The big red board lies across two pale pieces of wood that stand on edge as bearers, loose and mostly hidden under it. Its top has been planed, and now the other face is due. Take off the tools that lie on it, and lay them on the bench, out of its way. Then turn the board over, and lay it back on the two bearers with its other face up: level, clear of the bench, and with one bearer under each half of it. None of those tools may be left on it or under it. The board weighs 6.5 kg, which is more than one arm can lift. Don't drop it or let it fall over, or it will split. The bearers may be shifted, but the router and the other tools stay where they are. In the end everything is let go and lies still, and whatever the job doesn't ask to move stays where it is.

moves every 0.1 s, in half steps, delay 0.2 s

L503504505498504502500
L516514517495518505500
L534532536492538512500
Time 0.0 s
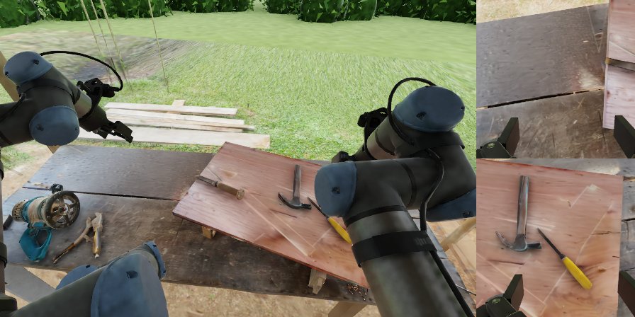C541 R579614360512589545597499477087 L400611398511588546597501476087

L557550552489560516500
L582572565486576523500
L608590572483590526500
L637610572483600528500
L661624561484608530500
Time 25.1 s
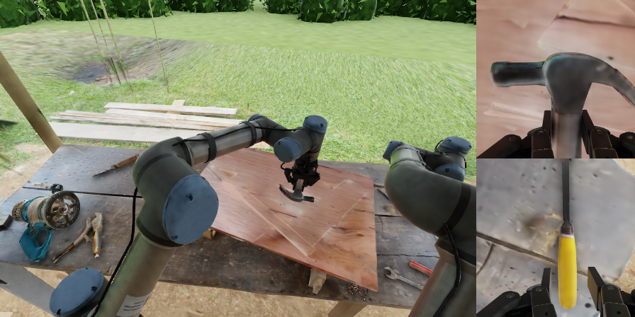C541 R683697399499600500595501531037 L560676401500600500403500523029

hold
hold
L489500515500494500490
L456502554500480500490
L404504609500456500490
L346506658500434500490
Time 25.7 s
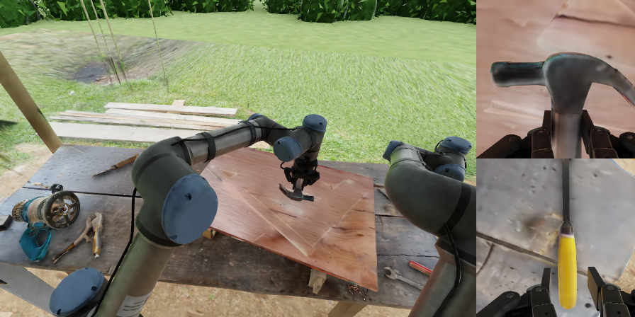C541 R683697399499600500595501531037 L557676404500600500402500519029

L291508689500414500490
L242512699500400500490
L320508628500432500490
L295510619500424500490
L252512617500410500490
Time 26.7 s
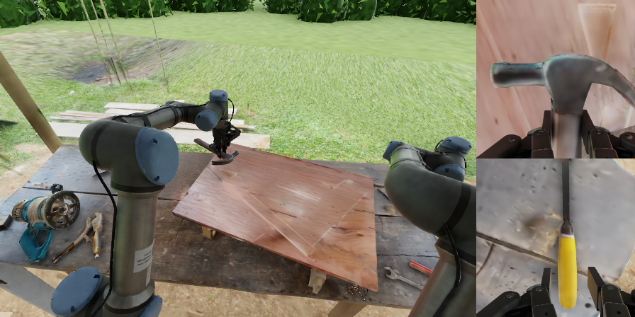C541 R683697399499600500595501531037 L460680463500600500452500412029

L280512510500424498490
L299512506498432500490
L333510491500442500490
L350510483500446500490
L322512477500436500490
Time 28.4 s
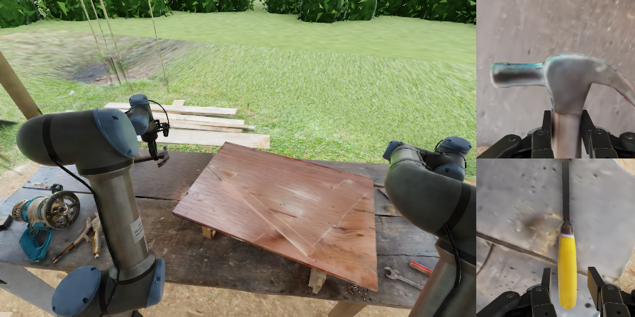C541 R683697399499600500595501531037 L393688463500600500530500405029

L500528500
L500528500
L500530500
L502538498
L502538498
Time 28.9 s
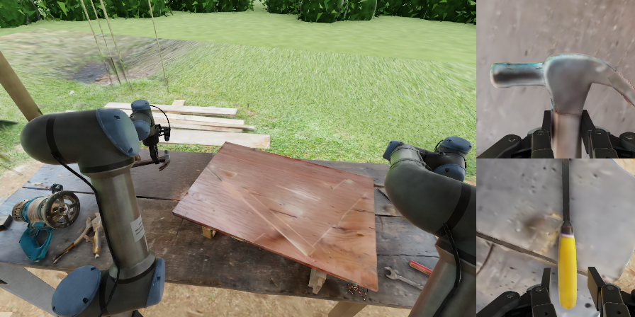C541 R683697399499600500595501531037 L393694463500600500530500405029

L502540498
L500540500
L500530500
L500528500
L502530498
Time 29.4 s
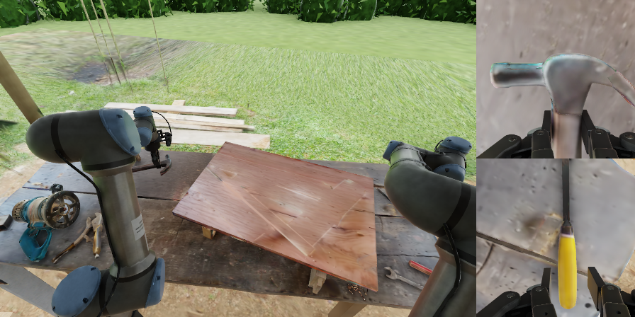C541 R683697399499600500595501531037 L393702463500600500530500405029

L502538498
L502538498
L500538500
L502538498
L502530498
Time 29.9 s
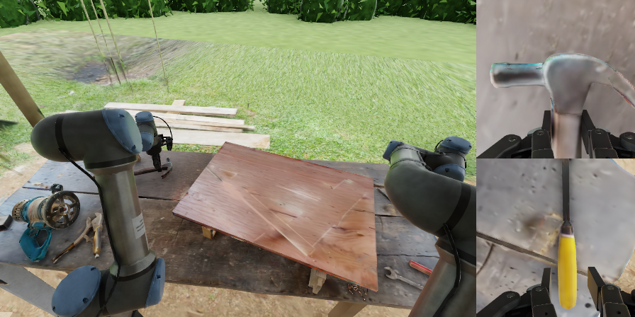C541 R683697399499600500595501531037 L393708463500600500530500405029

L502524498
L500522500
L500518500500500498520
L502512498500500498520
L502504498500500500520
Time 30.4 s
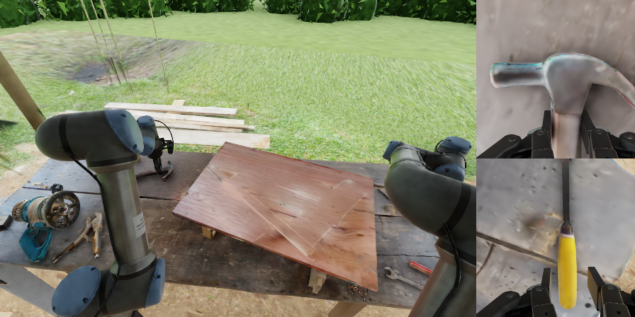C541 R683697399499600500595501531037 L393713463500600500530500405029

L502504498498500500513
hold
hold
L500504498
hold
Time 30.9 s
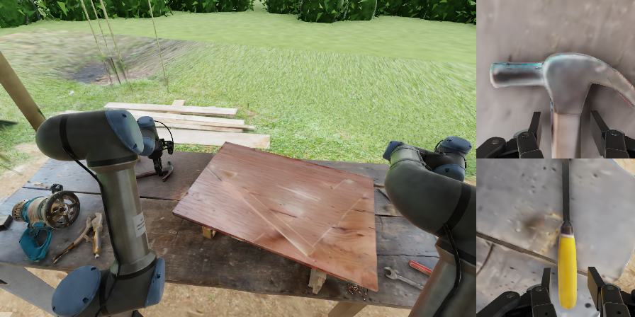C541 R683697399499600500595501531037 L393713463500600500530500405049

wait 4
L500488500
L500476500
L500464502
L501460504
L500460502
L500462502
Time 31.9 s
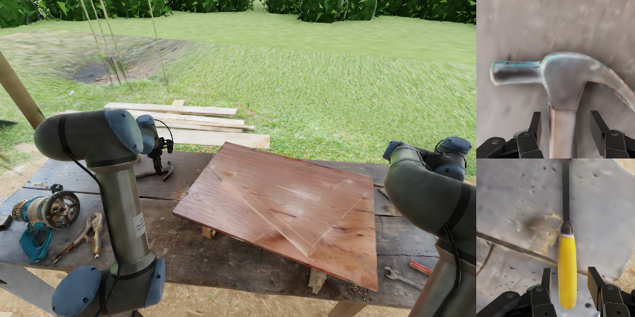C541 R683697399499600500595501531037 L394710462500600499530499405049

L499460504
L499460504
L499458504
L500458502
L500458502
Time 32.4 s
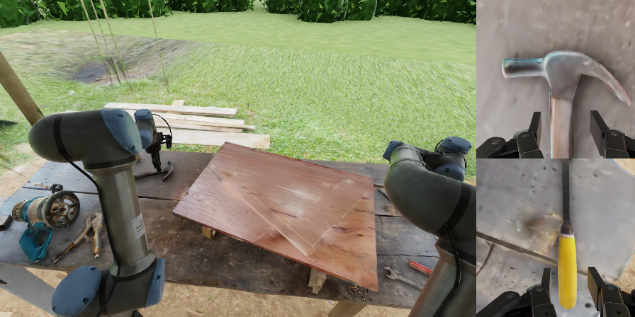C541 R683697399499600500595501531037 L394702462500600499530499405049

L500462502
L499474504
L499484504
L500492502
L500494502
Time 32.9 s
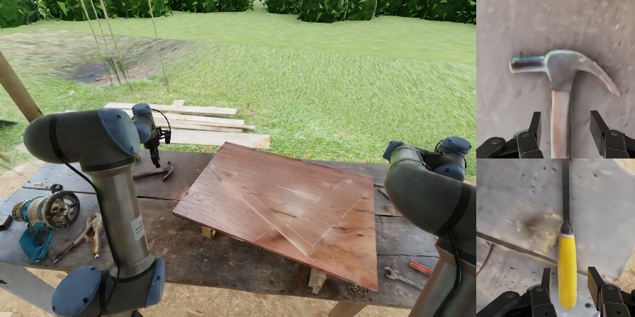C541 R683697399499600500595501531037 L393697463500600499530499405049

L500492502
L500494502
L500496502
hold
hold
hold
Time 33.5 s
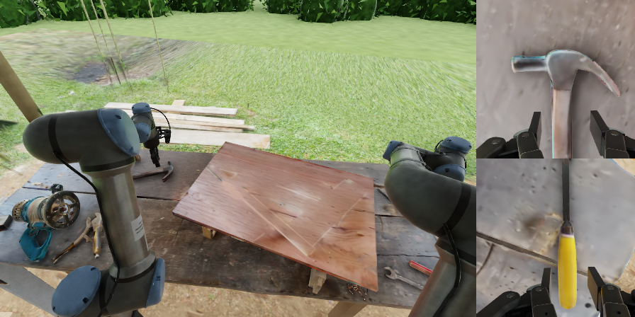C541 R683697399499600500595501531037 L394696463500600499531499405049

L507502496498498498500
L526512489492494489500
L554522475483488477500
L582530463474482464500
L602528451465476456500
L620518445455470450500
L628502446449464447500
L631484451445458448500
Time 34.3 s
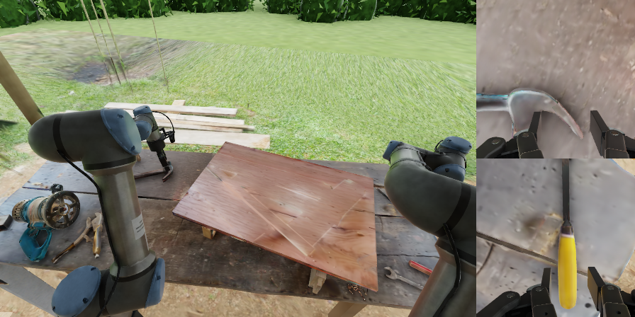C541 R683697399499600500595501531037 L412700454528594481540470413049

L627468460441454451500
L617456472440454455500
L602450488441456459500
L586450499444458466500
L567454509452464473500
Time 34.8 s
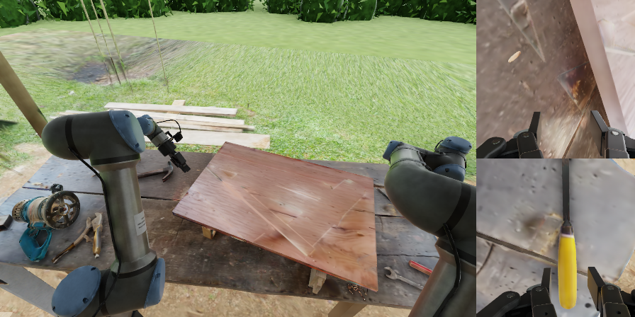C541 R683697399499600500595501531037 L440692446569561462543423454049

L547464511462472481500
L527480511477484488500
L511496504489492494500
L502502502
L500504500
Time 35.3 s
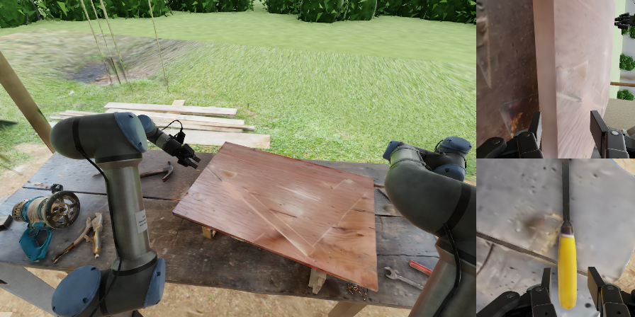C541 R683697399499600500595501531037 L450684448584541464537409483049

L500504500
L500506500
L500504500
hold
hold
hold
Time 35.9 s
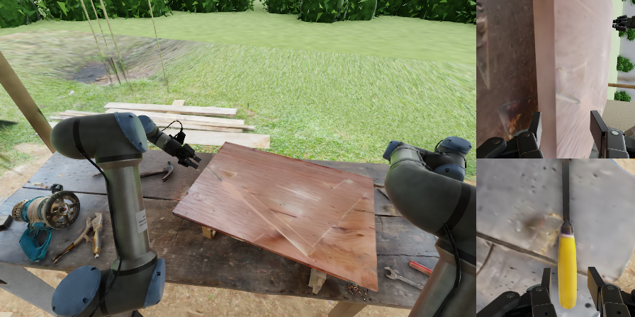C541 R683697399499600500595501531037 L450684448584540464537408484049

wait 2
R495502495500500502500
R478510480498504513500
R451516457499508527500
R426520435498514543500
R405516421499520555500
R389504416499526564500
R379488416499532567500
R379470424500536571500
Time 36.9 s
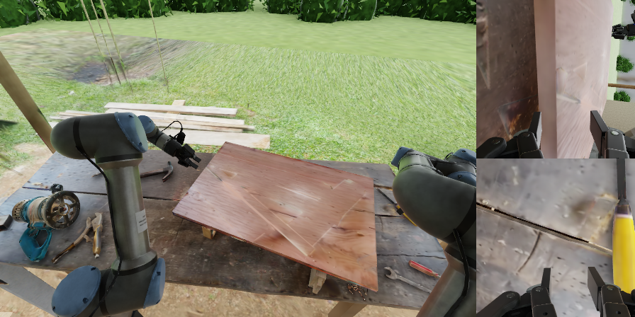C541 R665701385466594501592533519037 L450684448584540464537408485049

R387456435500540571500
R402442448500544569500
R419436461500544563500
R440436473499542555500
R458444482499538547500
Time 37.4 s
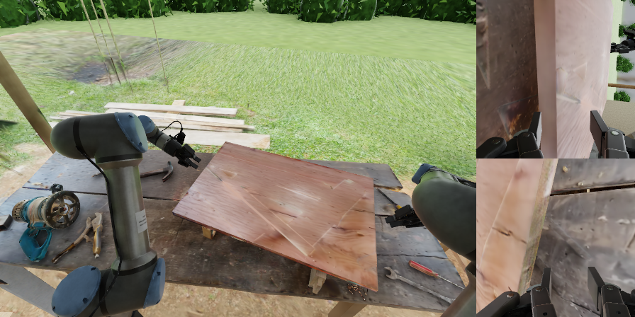C541 R641690371425563519563577494037 L450684448584540464537408485049

R475456489499530535500
R487472495500520522500
R495488497500508508500
hold
hold
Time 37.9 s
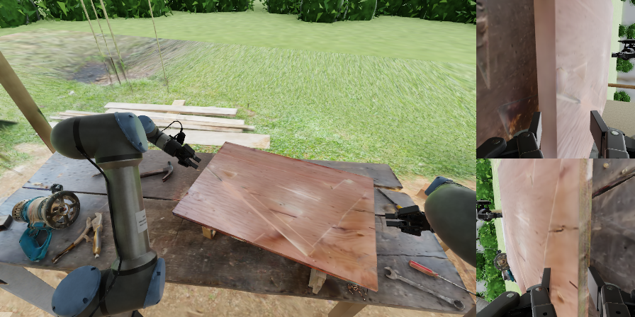C541 R635682369417543536539590483037 L450684448584540464537408485049

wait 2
R500506500504500509500 L500508500496500493500
R498512500507500517500 L502514500493500483500
R500518502511500522500 L502518500491500477500
R498520502508500519500 L502514502492500481500
R500518502507500517500 L500514502494500483500
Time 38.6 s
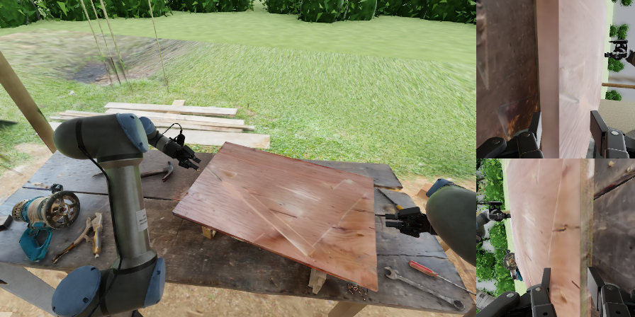C541 R635683368414535537532594486037 L451686447587531463529405488049

R498516502507500517500 L500512502495500485500
R500514502507500515500 L500512500495500485500
R500514502505500515500 L500510500493500487500
R500514500504500511500 L500508502496500489500
R500512500504500511500 L500508502496500491500
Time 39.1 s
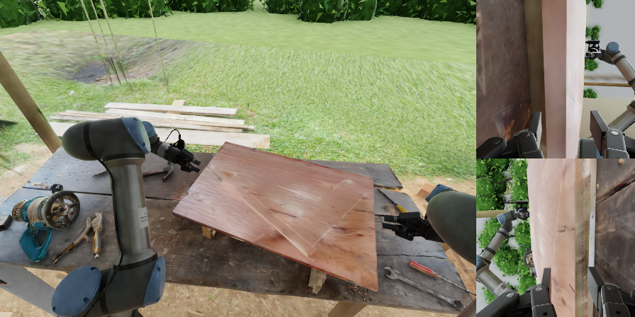C541 R634686369410522538520598491037 L451689447590518461517402493049

R500510500504502507500 L500506502498500492500
R502510502504502509500 L500506502496500493500
R500510502504500507500 L500504502496500493500
R500510502504500509500 L500504502496500493500
R500508500502500508500 L500504500498500492500
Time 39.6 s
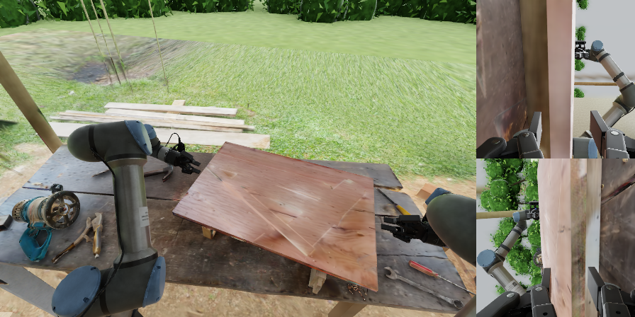C541 R634687369409514539513599495037 L451691447591511461510401496049

R500510500502500508500 L500504500499500494500
R500510500503500505500 L500504500499500494500
R500510500503500505500 L500504502497500495500
R500508502503500505500 L500504502497500495500
R500508502502500508500 L500506502497500495500
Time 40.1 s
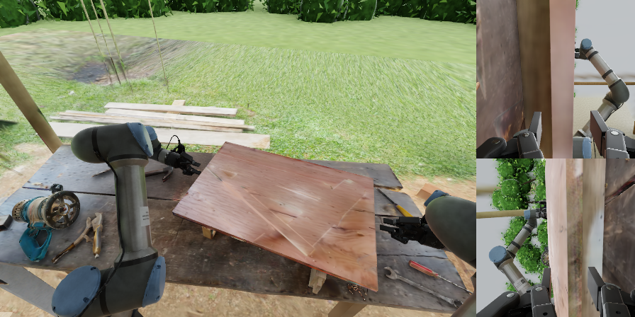C541 R634689369408508539508600497037 L451692447592505461505400498049

R500508500502500508500 L500504500499500494500
R500510500502500508500 L500504502499500494500
R500510500503500505500 L500504502499500494500
R500508500503500505500 L500506502499500494500
R500506500
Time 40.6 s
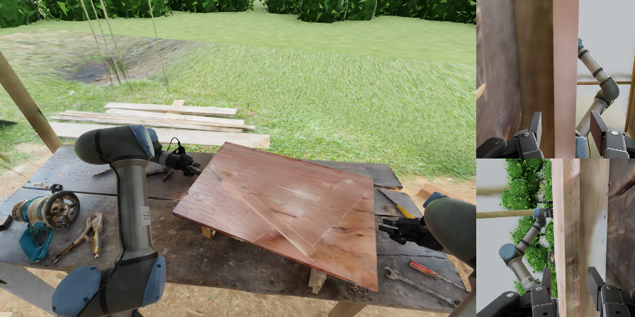C541 R634690369408503539503600499037 L451693447592500461500400500049

R500504502
R500504502
R500504502
hold
hold
hold
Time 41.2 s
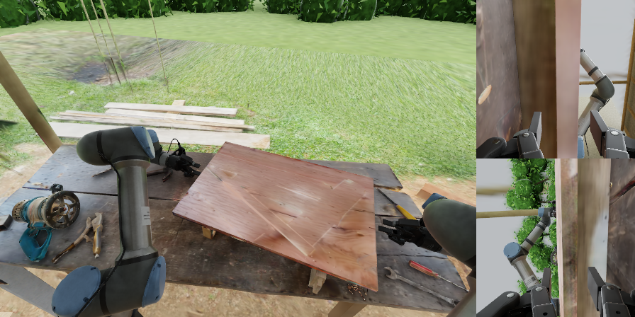C541 R634690369408501539501600499037 L451694447592499461499400500049

hold
R489500504 L511498496
R479502508 L522496489
R470500512 L530496486
R470496512 L530492486
R474496511 L526494489
R476496511 L524494489
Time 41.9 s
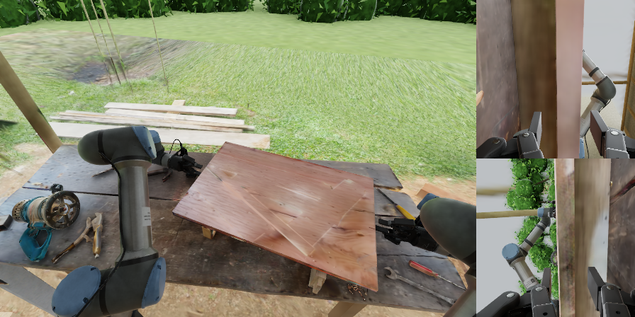C541 R630691371408501539501600499037 L456694446592498461499400501049

R478496511 L523494491
R477496509 L523494491
R481496508 L521494492
R483496507 L518494490
R483496507 L517494493
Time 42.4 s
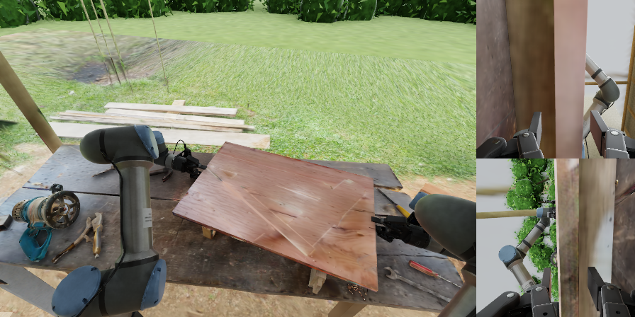C541 R625691373408501539501600499037 L461693443592498461499400501049

R485496505 L515494493
R487496505 L513496495
R493496504500500500463 L509496494500500502460
R496496501500500500463 L504496497500500502460
R500496500500500500464 L500496498500500500460
